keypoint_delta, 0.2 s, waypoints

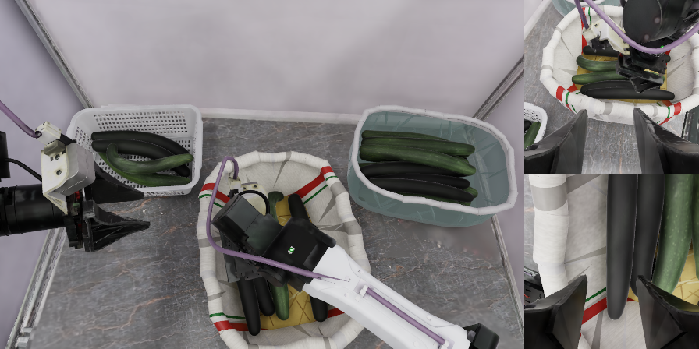R -28 686 189, -30 89 35, 94 20 29, 48. L -172 474 210, 90 31 30, 32 -2 -95, 44. Camera 888, 1 87 49, 100 -1 0

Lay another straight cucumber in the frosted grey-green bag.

R498505500502504496512502498 L500500500500500500500500500
